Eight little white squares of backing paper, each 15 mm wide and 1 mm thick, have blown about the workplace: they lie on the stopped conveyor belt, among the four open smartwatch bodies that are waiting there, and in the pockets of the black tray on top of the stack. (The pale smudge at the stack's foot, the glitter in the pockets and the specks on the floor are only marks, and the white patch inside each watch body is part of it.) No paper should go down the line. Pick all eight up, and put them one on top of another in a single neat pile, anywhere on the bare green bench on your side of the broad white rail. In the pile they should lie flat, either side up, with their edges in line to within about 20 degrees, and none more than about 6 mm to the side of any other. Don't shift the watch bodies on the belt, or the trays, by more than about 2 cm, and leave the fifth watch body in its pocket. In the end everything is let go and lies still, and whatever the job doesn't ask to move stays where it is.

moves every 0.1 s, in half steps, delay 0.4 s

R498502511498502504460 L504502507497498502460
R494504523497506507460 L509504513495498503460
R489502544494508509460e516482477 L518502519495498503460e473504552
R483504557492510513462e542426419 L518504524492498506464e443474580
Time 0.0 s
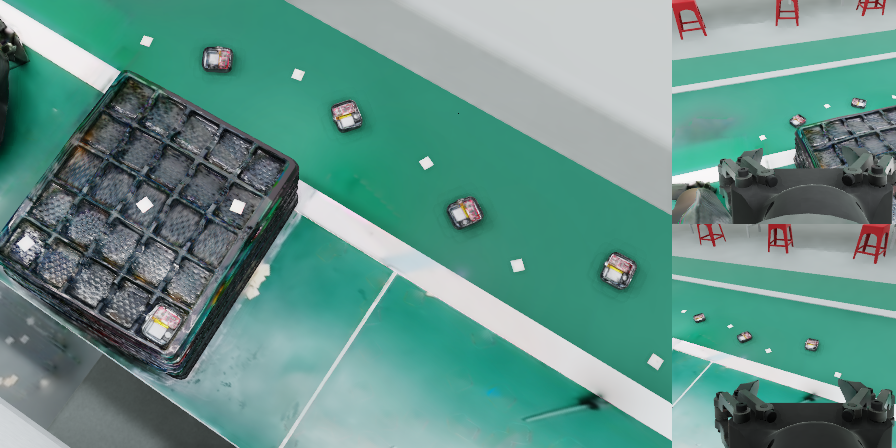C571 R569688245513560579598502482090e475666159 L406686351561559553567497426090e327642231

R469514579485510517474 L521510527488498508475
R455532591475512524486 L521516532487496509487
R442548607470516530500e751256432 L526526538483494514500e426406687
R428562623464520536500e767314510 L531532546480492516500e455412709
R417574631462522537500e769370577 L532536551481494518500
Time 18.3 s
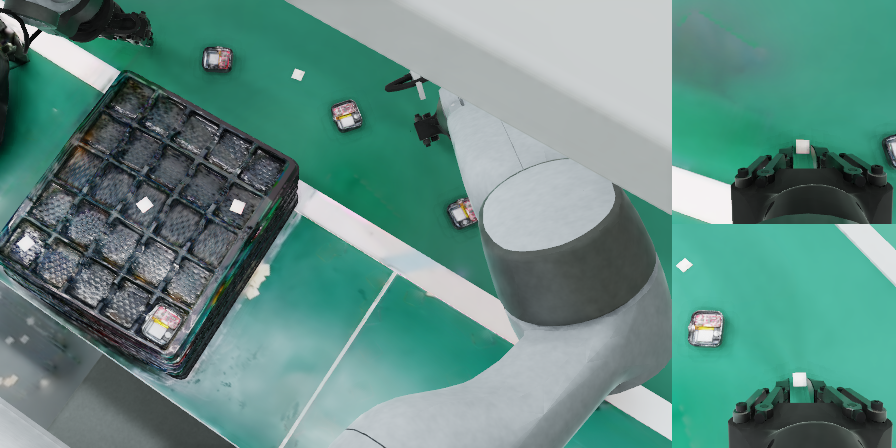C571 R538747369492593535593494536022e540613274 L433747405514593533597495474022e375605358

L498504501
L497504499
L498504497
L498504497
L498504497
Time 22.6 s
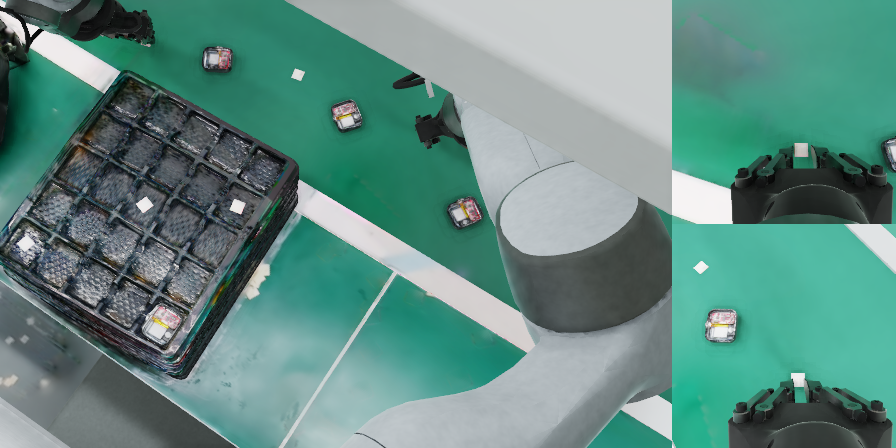C571 R535743365486593533592501538014e543610272 L434747406514593534597495474022e377604358

R461492403501490502500e540480434 L498504497
R460494401501492502500 L498504497
R460494404500490500500 L498504497
R460496401498490501500 L498504497
R460498404499492503500 L498504497
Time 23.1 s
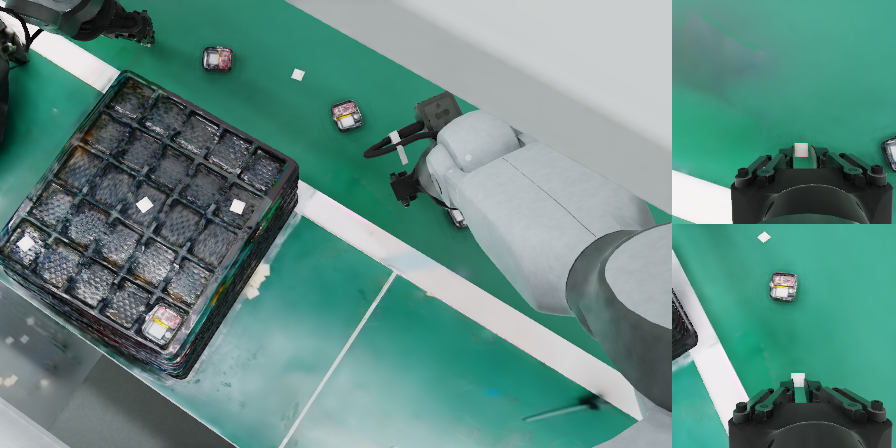C571 R525739343483593531589500547014e554600259 L434747406514593534597495474022e377604358

R466502417501494502500 L498504497
R472504430500494500500 L498504497
R481504450 L498504497
R488502467500496500500e508508473 L498504497
R493502478e509510477 L498504497
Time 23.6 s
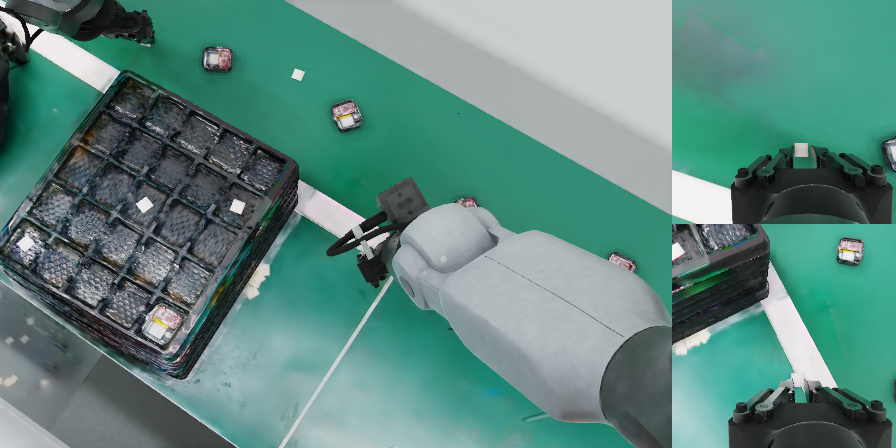C571 R514739318480593530584500554014e560597247 L434747406514593534597495474022e377604358

R493502483 L498504497
R498500494 L498504497
L498504497
R504498502 L498504497
R504498502 L498504497
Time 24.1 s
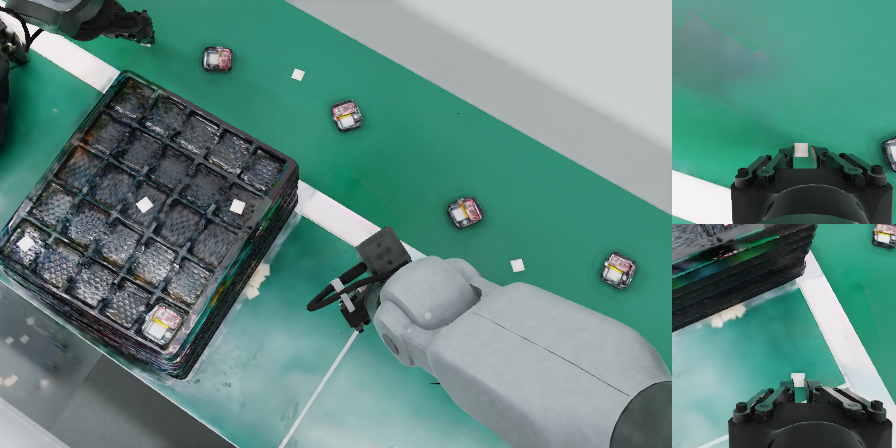C571 R509741307479593529582500558014e562598241 L434747406514593534597495474022e377604358

R504498502 L498504497
L498504497
L498504497
L498504497
L498504497
L498504497
L498504497
L498504497
L498504497
R494506509 L498500497499500503500
R490514517 L498496497
R483518518 L498496497500500507500
R481518515 L498496501502500511500
R485516513 L506496501
R487516509 L502498503
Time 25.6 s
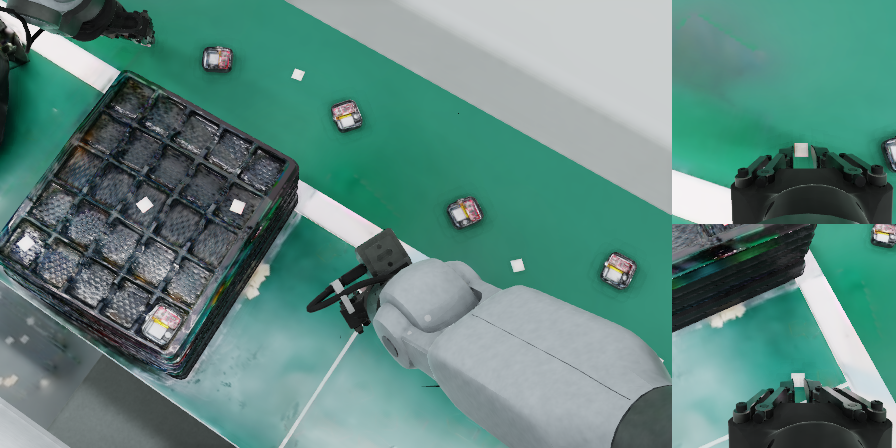C571 R510741308480593529582500557014e562598241 L433747405514593534597495474022e377604358

R490514507 L499500503
R491512504
R493508500 L499500503
R494506499 L501500504
R494504499 L501502504
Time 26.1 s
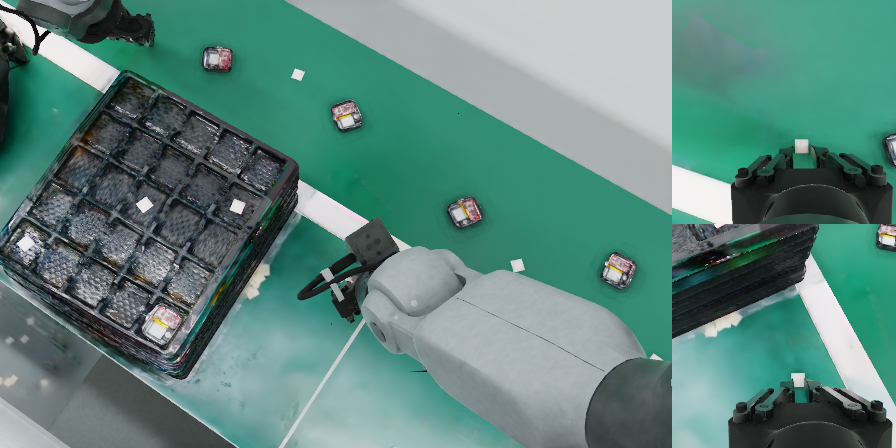C571 R507745312479593529582500557014e561602245 L433747405509594534597500474022e379604359

R494504499
R494502499 L500504500
R496502501 L501504497
R497500499499500503508 L501506497499500498491
R497500499499500503508 L501506497499500498491
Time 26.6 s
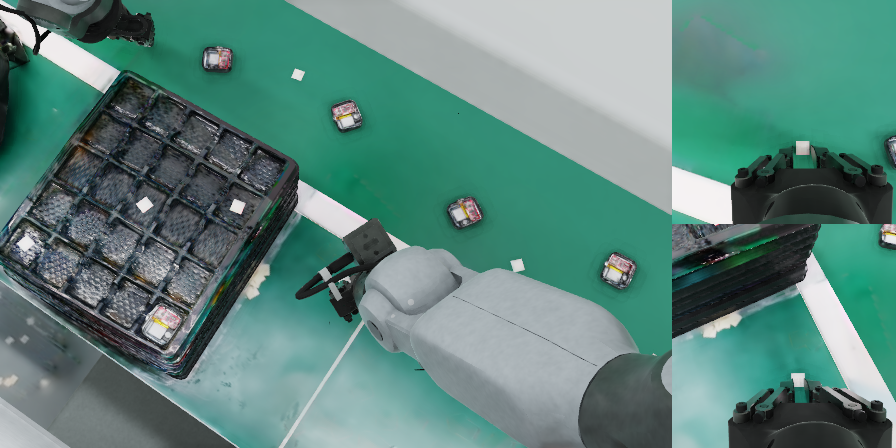C571 R507746312479593529582500557014e560603246 L433748405509593535597500474022e380604359

R502502499500500500506 L499506496498500501494
L498506494
L500506493
L500506493
R502492499 L500494493
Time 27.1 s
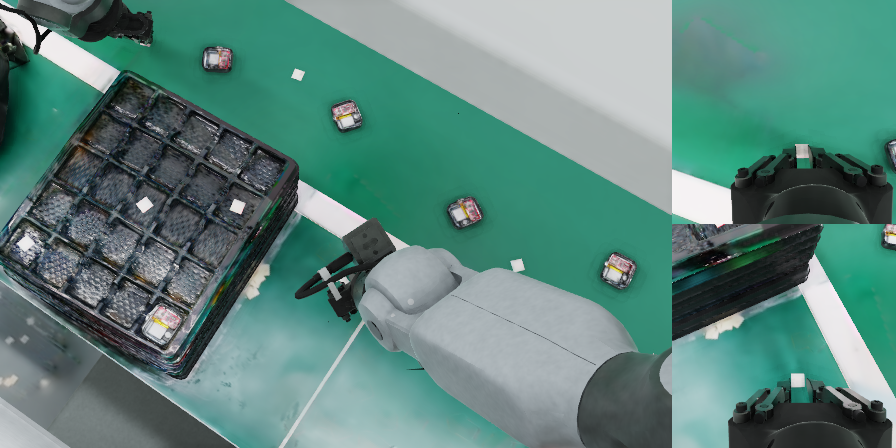C571 R506746312479593529582501557021e560603247 L433748406509593535597500475015e380605359

R504484499 L502484492
R513478498500504500500 L513470487499502498500
R523476494500508500500 L523462487500504500500
R538476489500516500500 L552462470500510500500
R550476485500520500500 L576462456500514500500
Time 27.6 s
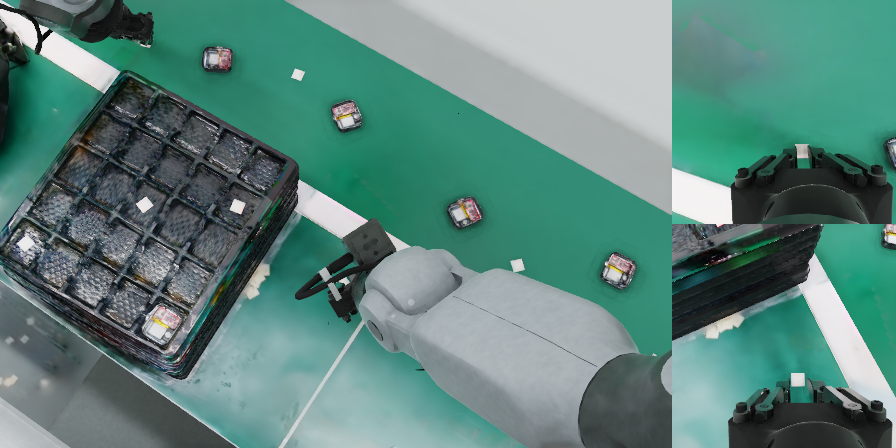C571 R506745312478593529582501557021e560602246 L434747405509593534597500474015e380604359

R564482481500524500500 L599472443499516498500e530498502
R575484479499528498500 L602480441501516497500e536508503
R581490474499530498500 L602490436499518498500
R584492475502530499500e513500426 L602492436500518500500
R586496474502532499500e511504427 L600490440500516500500
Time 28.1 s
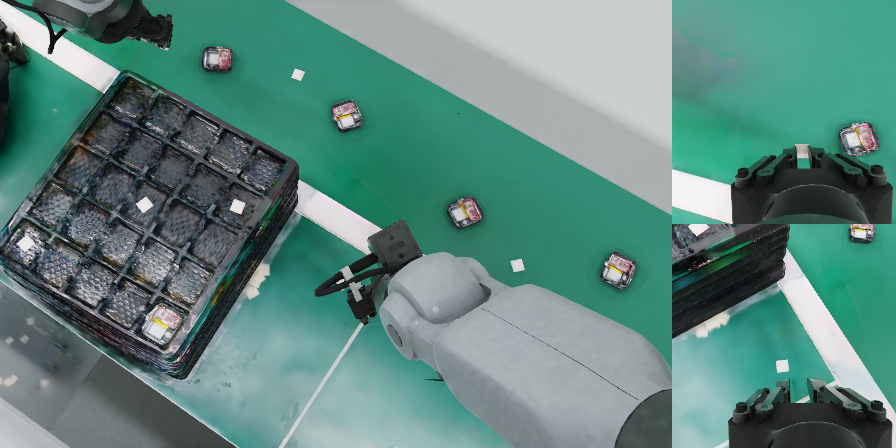C571 R516740309482593532589501546021e563599236 L448738397511593534594501467015e384599359

R586498474500534500500 L601490439499516498500
R586500474500532500500 L601492442500516500500
R589500474500532500500 L599492443500516500500e561520490
R590498476500532500500 L599492443500516500500e559524487
R589496478502532499500 L599492443500514500500
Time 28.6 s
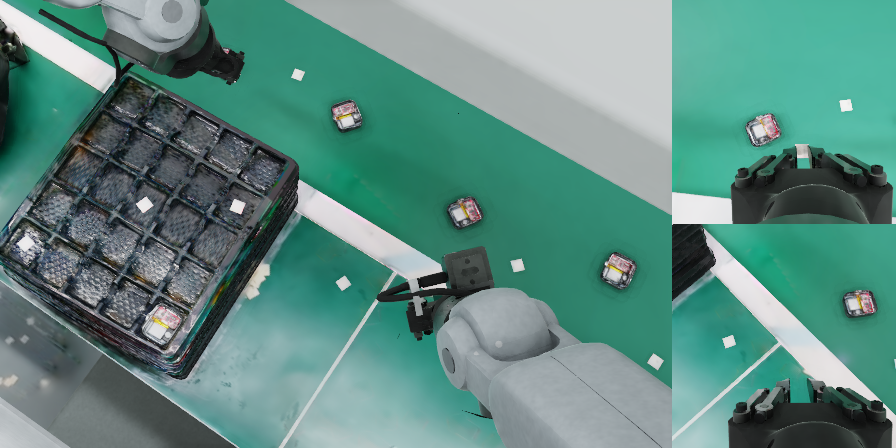C571 R534738304491593535597501523021e566598222 L471736383516593532589500454015e397601359

R588496477502532499500 L602490443500516500500
R587496475502530499500 L600490445500516500500
R588496477502530499500 L592492440502514499500
R589496478500532500500 L587494429499514498500e553532474
R589496478500532500500 L555504410500516500500e533534480
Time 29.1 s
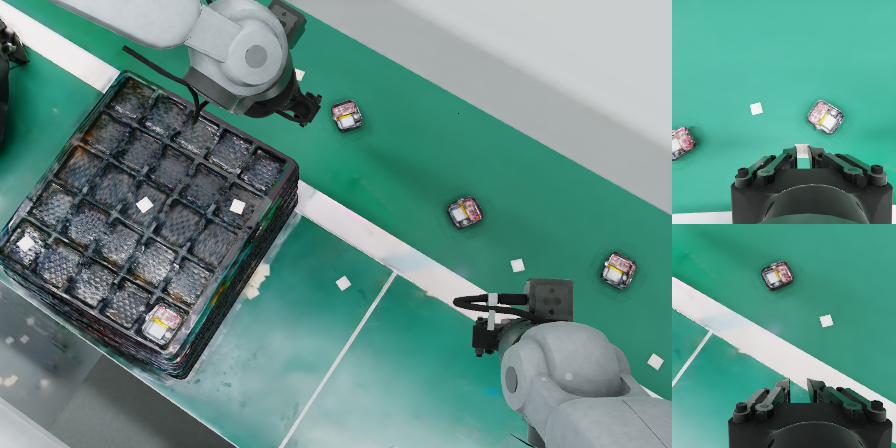C571 R555739297500593536600501495021e566598211 L496734367520594529581500442015e414605356

R588498477501530497500 L528508399500514500500
R586502474501530497500 L491516386497516499500
R585504472500532500500 L468518389499518498500
R577504475500528500500 L449524392499516503500
R569504477499524498500 L446522392499516503500
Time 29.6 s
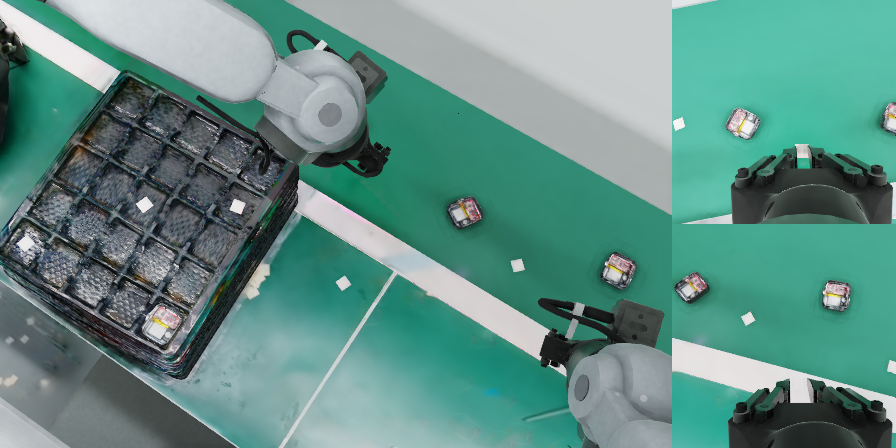C571 R576738291510593534595502468021e566598204 L516734348524593526573500431015e428611350

R555504482500520500500 L458518405500516500500
R547504488500516500500 L462516419498514501500
R533504492500512500500 L472510444498508501500
R525504495500508500500 L481506457500506500500e498514497
R519504497 L488504472
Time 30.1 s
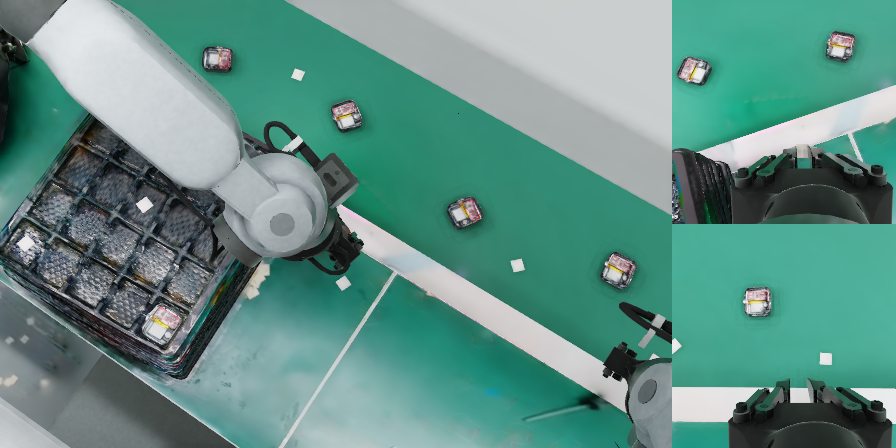C571 R595739284518593531584501446021e566600202 L508738322528593523563500422015e429614348

R515504497 L492504477
R506502498 L496500491
L498500497
hold
hold
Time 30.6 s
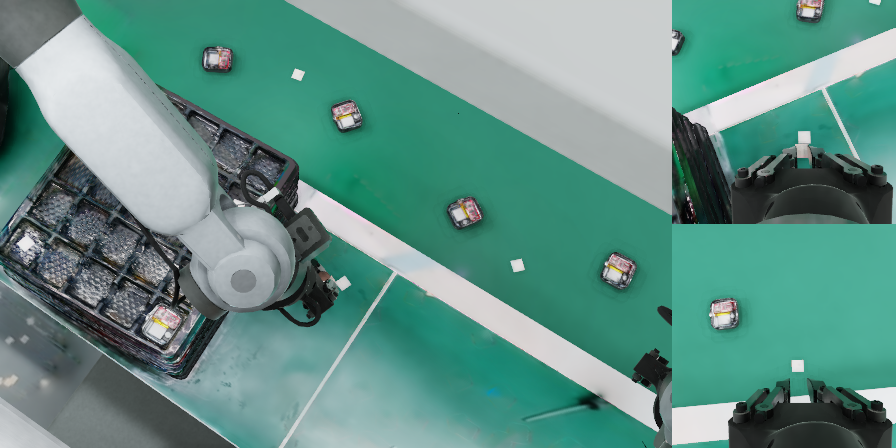C571 R603740282521593529579502439021e566600203 L502741310529593521558500419015e430617347

hold
R501508509 L510506508
R506516516499502498500 L518514512
R508520519 L522516514
R508522519 L519516514
R507520514 L515514512
R504516509 L510514508
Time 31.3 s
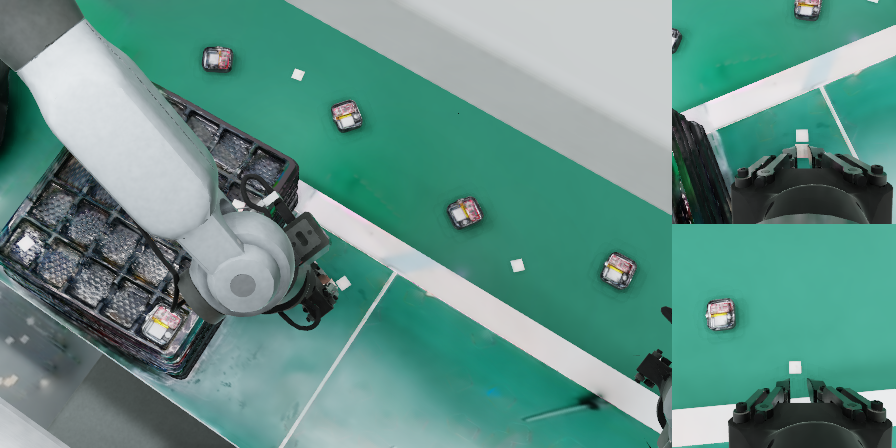C571 R604741282521593529579501439021e566601204 L503742310529593521558500418015e430618347

R500512507 L507510503
R501510504 L503508501
R501508504 L502504499
R501506504
R499504503
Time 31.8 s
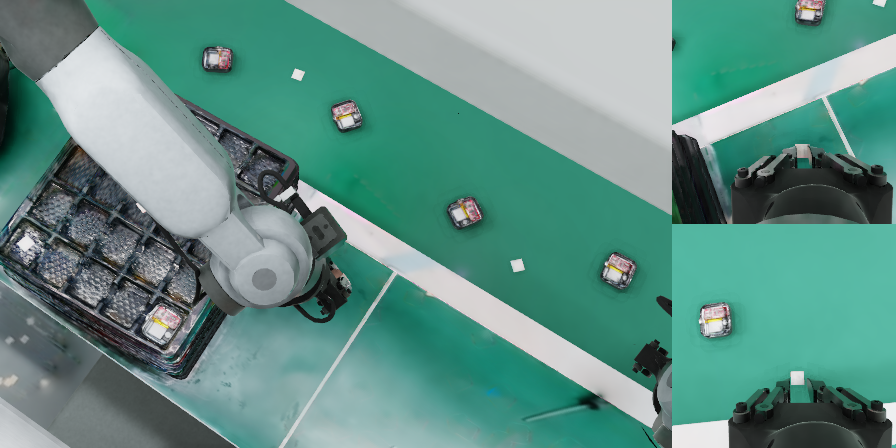C571 R606746286522593528579500439021e566604210 L506746312529593521558500419015e432620345

R498504501
R497504499501500502491 L502500499500502500509
R497504499501500502491 L502500499500502500509
R497504499500500500494 L500500500500500500506
R496504498
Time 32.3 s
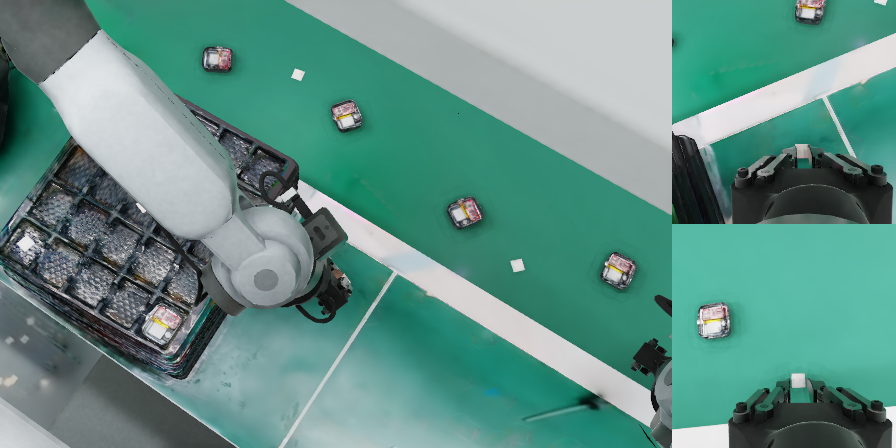C571 R606747286522593529579500439021e566605212 L506746312529593521558500419015e432621345

R496504498
R496504498
R494494499 L502492503
R493484500 L502482506
R483470504 L506476516500498500500
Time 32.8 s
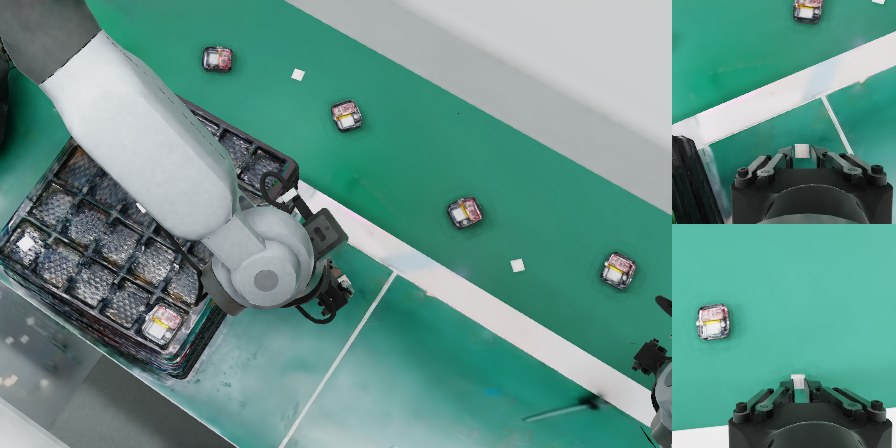C571 R606748286522593529579501439014e566604211 L506746312529593520557500418022e432620345

R478460507500504500500 L507474524500496500500
R445460515501506502500 L516472545500490500500
R420462525503508501500 L520472559500488500500
R398474530503508501500 L528474580500484500500
R389484532503506501500 L530476588500482500500
R383494531501506502500 L533476596502480499500
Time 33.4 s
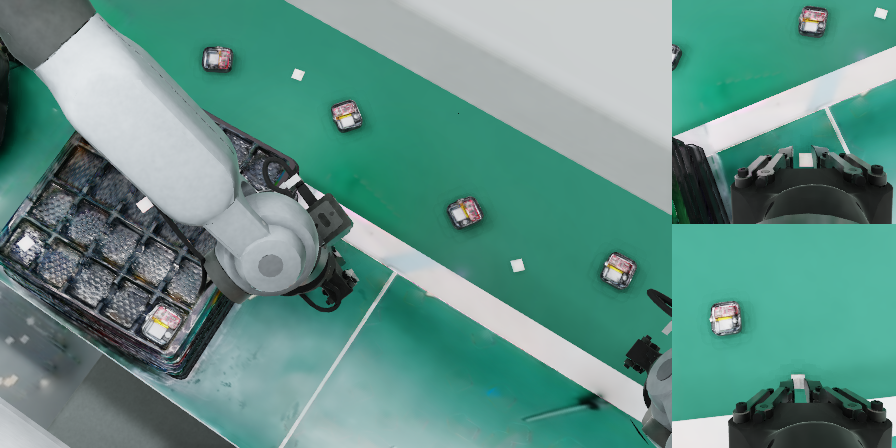C571 R601743286522594527578500437014e566602209 L508742315529593521559500419022e431617346

R379498528502506503500 L532480597502480499500
R378500529501506502500 L522484601502482499500
R379502528499506503500 L513488605502482499500
R376502531499504503500 L490494603500480500500
R380500530501506502500 L473500600500480500500
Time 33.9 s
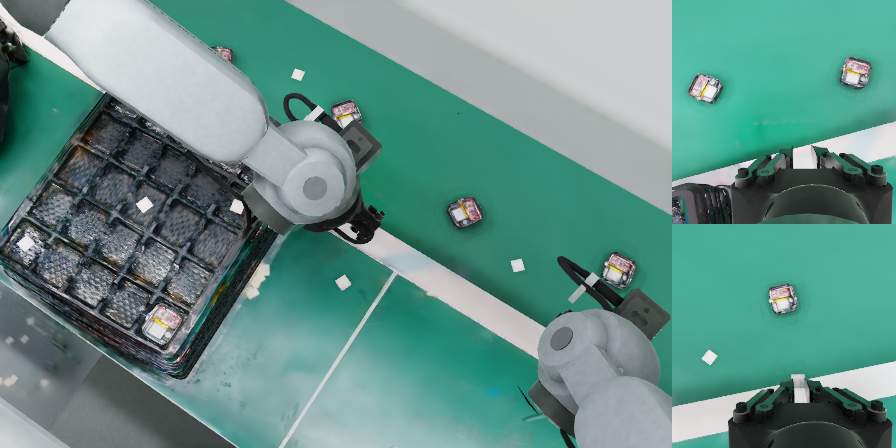C571 R577738292525593526572500431014e566602210 L515736335525594524570500428022e429614348

R376502531499506503500 L453508592500480500500
R376502528499504503500 L442514582500480500500
R376502531501504502500e479544577 L433518576500480500500
R376502528499506503500e473548578 L430520571500482500500
R372504528501506504500 L435518565500484500500
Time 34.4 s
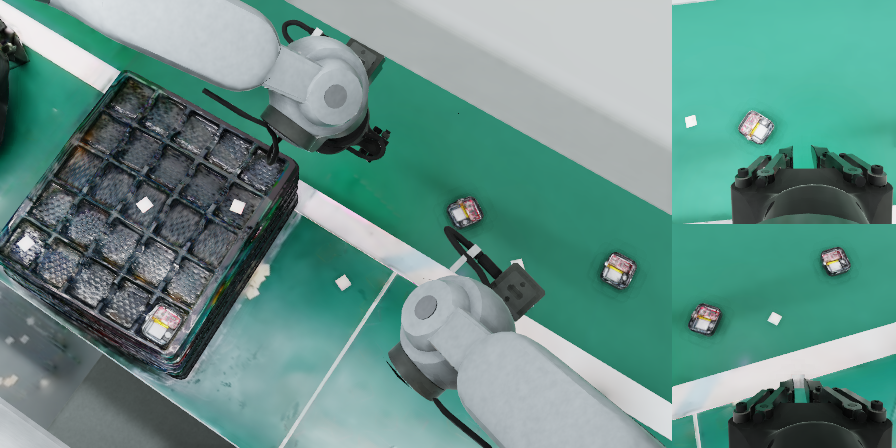C571 R549738298528593524566500425014e565607224 L513734359521593529581500441022e425613350

R374504532501504502500 L441516559500484500500
R389508524499502503500 L450514548500486500500
R406508522499502503500 L457512541500488500500
R436508516 L468510531498492501500
R450506515501502502500e475532527 L473508525498494501500
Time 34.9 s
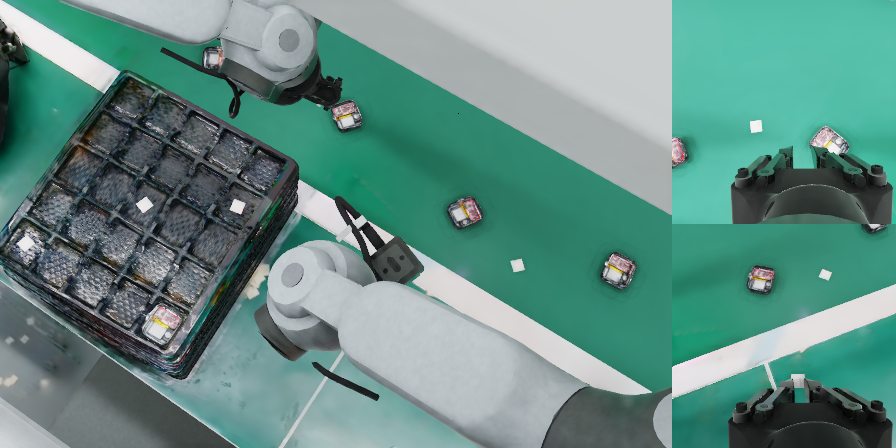C571 R521738304529593522559500420014e559617242 L498738377517593532589500454022e414614354

R470504508e483528511 L481506518
R476504507 L485506513
R489502505 L490504507
R496500505 L493502504
L496502501
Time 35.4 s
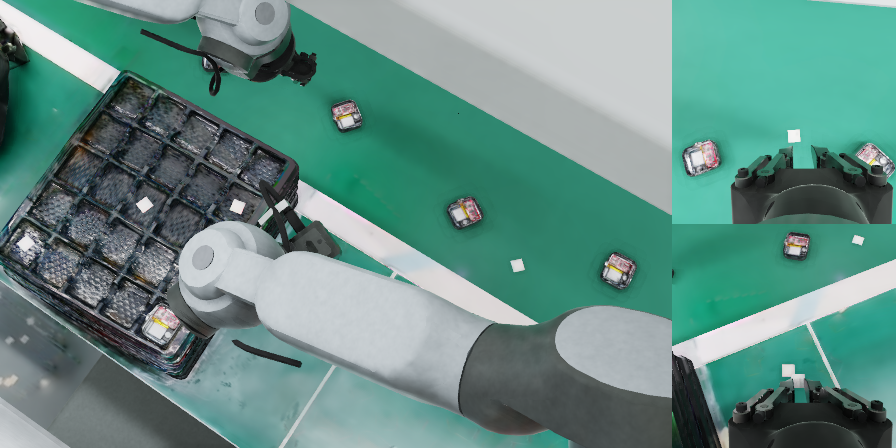C571 R503740308529593521557501418014e551625256 L489740386514593533592500461022e409614356

L496502501
hold
hold
hold
hold
hold
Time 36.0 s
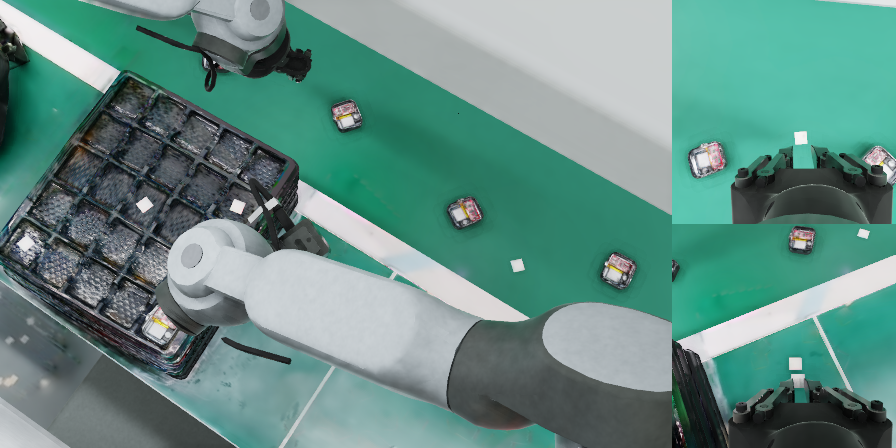C571 R502740309528593521557501418014e550626256 L488741387514594533592500461022e409615356

R507508507 L503510505500496500500
R515514512 L508520512
R519516514 L512520514502494499500
R518518512 L509516513502494499500
R516516509 L507514510
R512514504 L507512507
R506510501 L507510503
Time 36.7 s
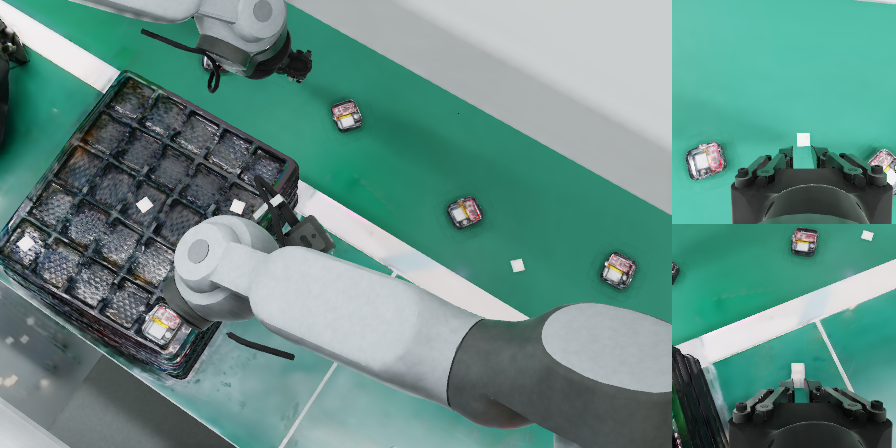C571 R503742311528593522558501418014e550627256 L488743389513594533593500463022e410617355

R503508498e499516491 L506508501
R501506497e499514491 L506506501
R502504496 L504506502
L503504501
L502506499
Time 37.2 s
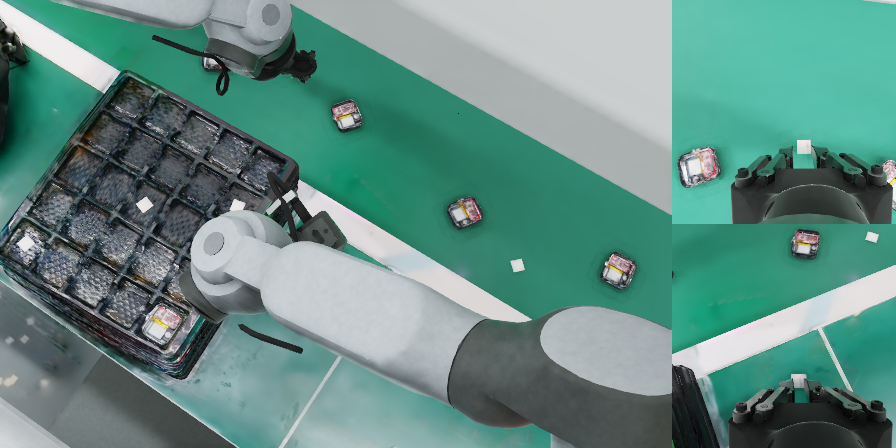C571 R506745313529593522557501418014e550628256 L489747390512593534594500465022e412619354

R503500498499500498508 L501506497500498500492
R502500499499500498508 L501506497498498501492e511496498
R498500501500500500506 L501506494498500501494e511496498
Re500508493 L503506493
Re500508493 L502506492
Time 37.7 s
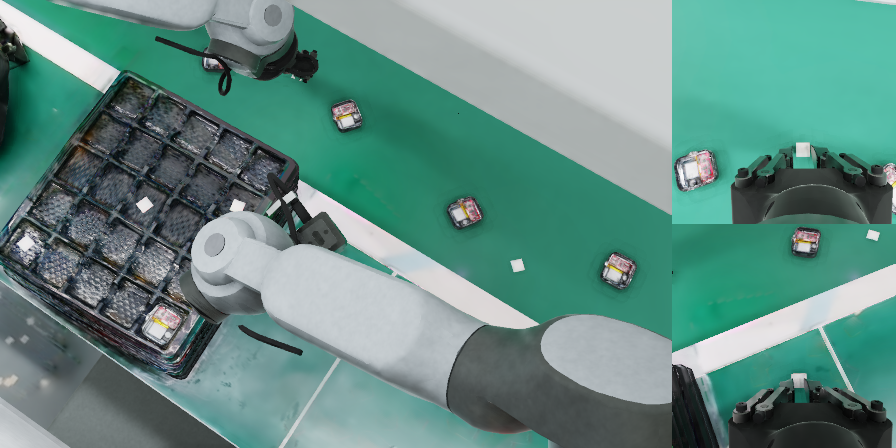C571 R506745313529593521557501418015e550630255 L490748391513593534594500465021e413620353

L502506492
R503494498 L501496490
R504488499 L501486487
R509482503 L504470481500502500500
R512480504 L507458481502504499500
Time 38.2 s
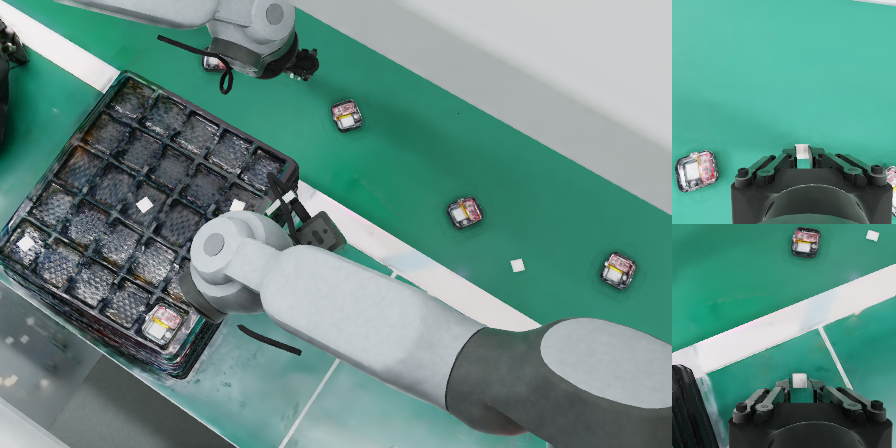C571 R506745313529593521557501418021e550630254 L490748392512593534594500466015e414619353

R522480504502504499500 L510440457499510498500
R528480505502508499500 L511426442499514498500
R541480506500510500500 L516416431500518500500
R553482508500512500500 L516414424500520500500
R567486510502514499500 L516418417501520497500
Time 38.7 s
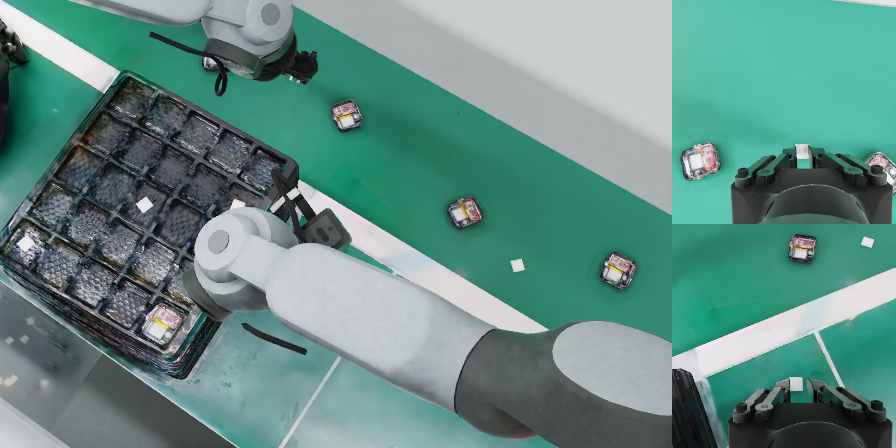C571 R508742312529593521556501417021e552628253 L490740386513594533593500462015e411613355

R572488510502514499500 L514424413501518497500
R577490511502516499500 L515440401500520500500
R580494511502516499500 L516452395500520500500e498492501
R582496510502516499500 L518470387499520498500e509508499
R583496509502518499500 L518484384497518499500
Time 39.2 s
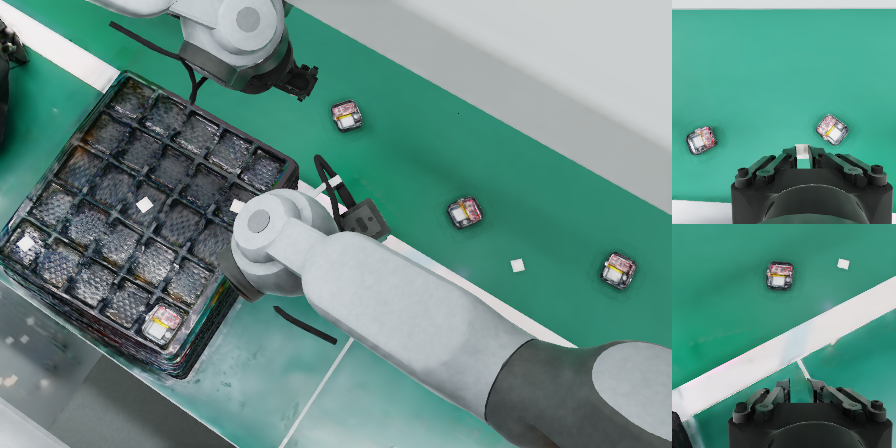C571 R520739313531594517548500412021e555625248 L492720367518593531585500448015e406601358

R583498509502518499500 L517500385498518501500
R582498510500516500500 L518508384499520498500
R572500507499514498500 L513530390500520500500
R563500508501514497500 L512548396498518501500
R551502507502510499500 L507570411498518501500
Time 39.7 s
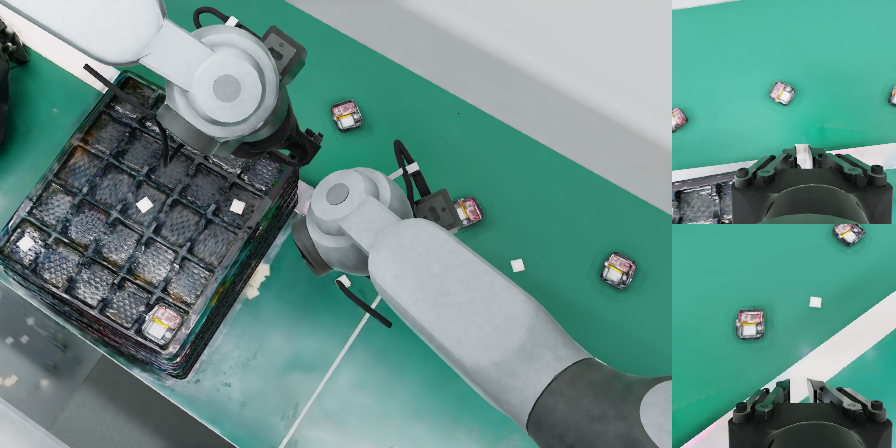C571 R537739315533593514536501407021e558623242 L496714343523593528577500436015e409600357

R548502506502510499500 L507582428500518500500
R539504500500508500500 L505578446501514502500
R530504502500506500500e500518486 L504568459501512502500
R523504499e497520485 L505550475500508500500
R518506498 L502538482500506500500
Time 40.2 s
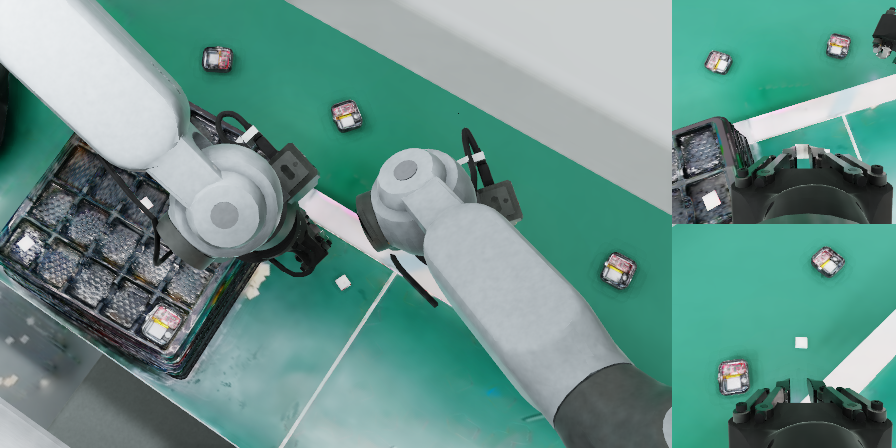C571 R552739317535593510526501403021e559622239 L500725318528593523565499424015e421608353

R518504498500502500500 L507524488
R517502500 L505518489
R509502499 L505508497
R503502498
hold
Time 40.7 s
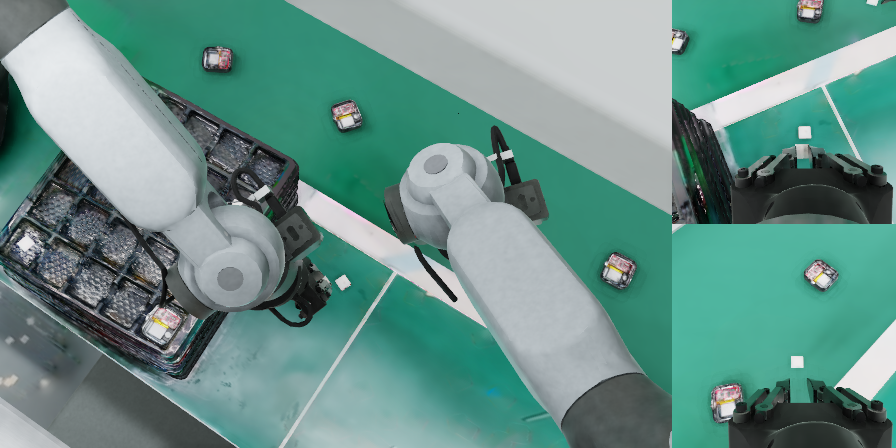C571 R558740317535593509522501402021e559624238 L500739309529594520557500418015e428617349

hold
hold
hold
hold
hold
hold
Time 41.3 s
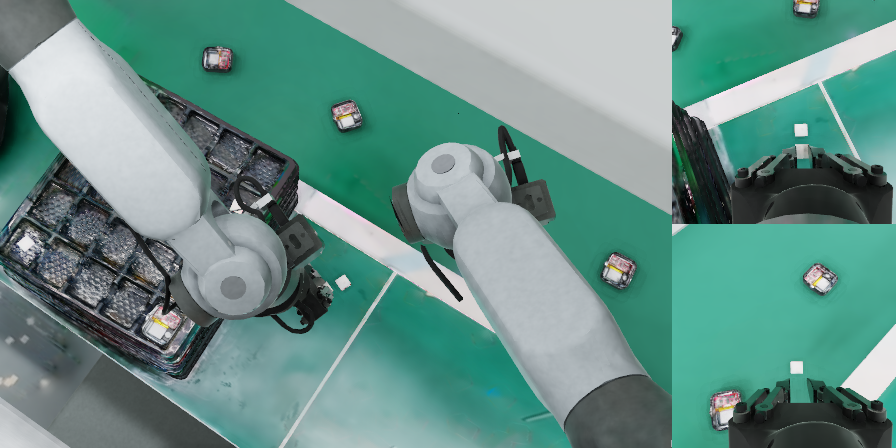C571 R560740317535593509522501402021e559624237 L501740308529593520557500418015e429618347

R508508502 L510506508
R514516503 L519512514
R513520505 L521516517
R510522508498502501500 L521518517
R507520507 L516516513
R504516507e493520500 L511514509
R501514504e494520494 L504510502
R497514502 L500510500
